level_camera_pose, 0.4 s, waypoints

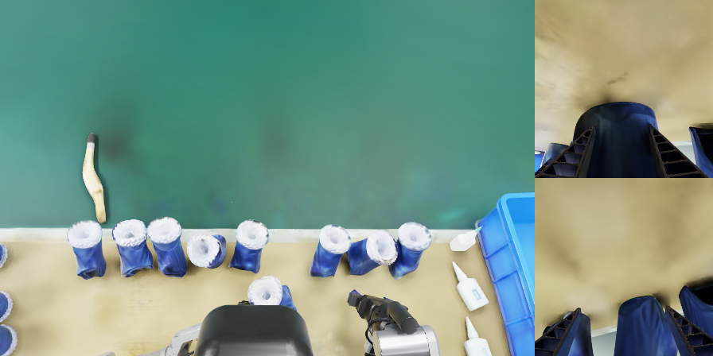R 296 1227 272, -3 88 47, -97 -14 20, 83. L 27 1243 233, 39 83 39, -78 8 62, 54. Camera 1277, 2 89 45, 100 -2 0
R574807318497588547403486520083 L507811308539583539422508562054

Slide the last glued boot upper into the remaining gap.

L516811326539579547411519542053
